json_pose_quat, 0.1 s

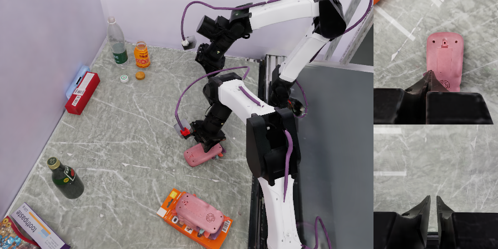R 272 -305 111, 43 0 -90, 1 -100 0, 11. L 240 -16 63, 34 40 -85, 64 -77 -10, 0. Camera 216 461 850, 10 -58 -81, -98 -19 1
{"right": {"position": [0.272, -0.305, 0.111], "rotation": [0.001, 0.976, 0.004, 0.220], "gripper": 0.011}, "left": {"position": [0.240, -0.016, 0.063], "rotation": [0.137, -0.909, -0.314, -0.236], "gripper": 0.000}}

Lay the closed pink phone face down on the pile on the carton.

{"right": {"position": [0.272, -0.305, 0.112]}, "left": {"position": [0.252, -0.032, 0.071], "rotation": [0.090, -0.906, -0.335, -0.244]}}
